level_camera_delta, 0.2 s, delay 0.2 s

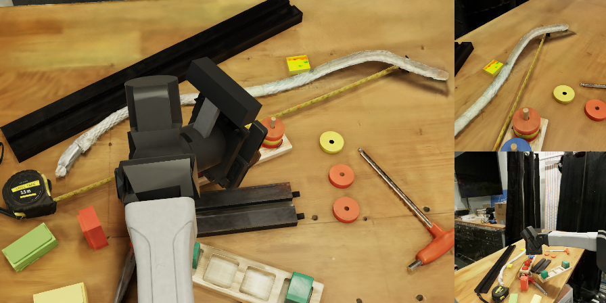R 19 707 443, 64 46 62, 68 3 -73, 48. Camera 777, 0 85 53, 100 0 0

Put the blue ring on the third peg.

R501505527504500500501
